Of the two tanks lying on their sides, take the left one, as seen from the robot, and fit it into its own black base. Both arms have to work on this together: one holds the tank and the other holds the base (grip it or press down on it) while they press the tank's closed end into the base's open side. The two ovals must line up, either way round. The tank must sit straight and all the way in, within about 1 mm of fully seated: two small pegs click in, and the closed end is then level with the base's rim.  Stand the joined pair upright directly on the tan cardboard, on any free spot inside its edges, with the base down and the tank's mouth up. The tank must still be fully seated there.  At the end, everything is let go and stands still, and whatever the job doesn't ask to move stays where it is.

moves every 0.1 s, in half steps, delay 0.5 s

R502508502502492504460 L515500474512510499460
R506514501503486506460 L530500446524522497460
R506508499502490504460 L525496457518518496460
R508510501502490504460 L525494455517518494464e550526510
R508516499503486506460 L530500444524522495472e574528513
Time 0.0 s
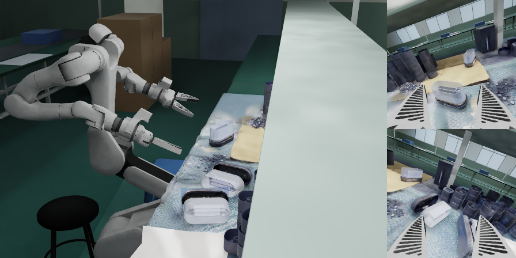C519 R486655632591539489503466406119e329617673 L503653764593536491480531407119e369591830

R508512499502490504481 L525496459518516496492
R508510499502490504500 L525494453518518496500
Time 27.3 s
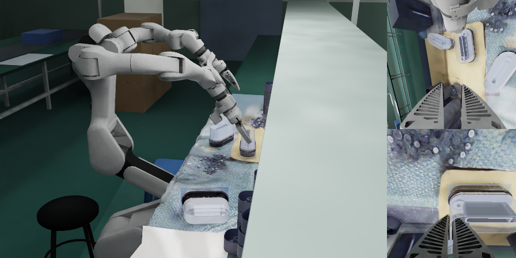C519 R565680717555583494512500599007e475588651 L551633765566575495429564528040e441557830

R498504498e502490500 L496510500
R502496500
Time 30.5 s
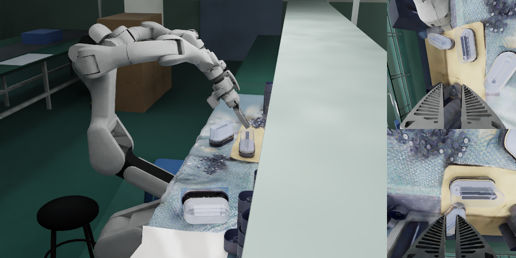C519 R562660717555583494511500599022e476571648 L551633765566575495429564528040e441556830

hold
hold
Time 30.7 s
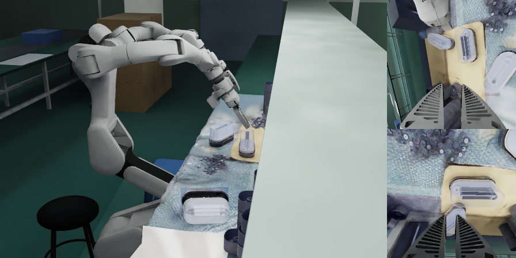C519 R562660717555583494511500599022e476571648 L551633765566575495429564528040e441556830

hold
hold
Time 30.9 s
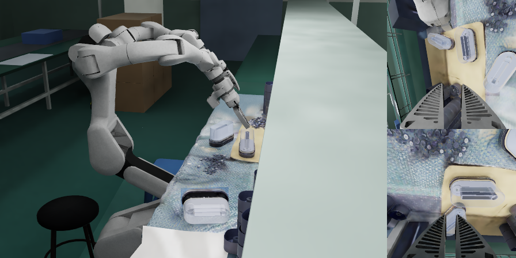C519 R562660717555583494511500599022e476571648 L551633765566575495429564528040e441556830

hold
hold
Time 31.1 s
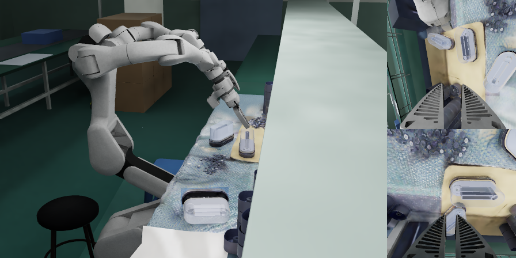C519 R562660717555583494511500599022e476571648 L551633765566575495429564528040e441556830

hold
hold
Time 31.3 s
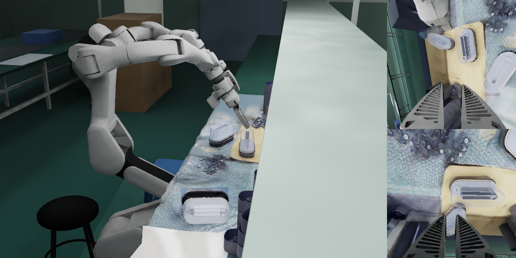C519 R562660717555583494511500599022e476571648 L551633765566575495429564528040e441556830

hold
